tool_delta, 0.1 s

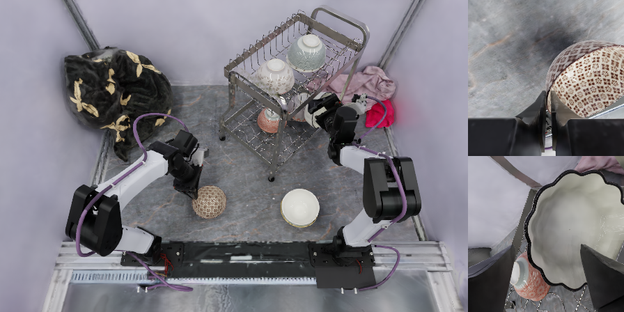R 282 794 650, 1 21 98, 66 73 -16, 77. L -161 875 353, 27 96 3, 91 -25 -32, 4. Camera 954, -3 87 50, 100 3 0

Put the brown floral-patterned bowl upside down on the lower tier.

R511481463505502502501 L507523471491512503496
